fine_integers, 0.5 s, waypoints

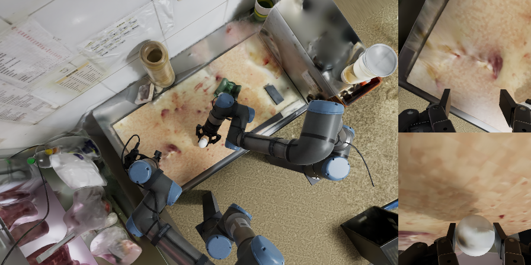R 442 120 52, -35 62 -70, -87 -49 0, 45. L 479 360 272, 1 0 -100, 51 -86 0, 59. Camera 448 141 1447, 4 -2 -100, -55 -84 0
44240,12049,5201,-22382,13028,9346,4504,47934,36035,27209,30287,8328,91,5854

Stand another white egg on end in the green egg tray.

44627,11113,9115,-23194,13003,8635,4392,47934,36037,27208,30286,8316,79,5815
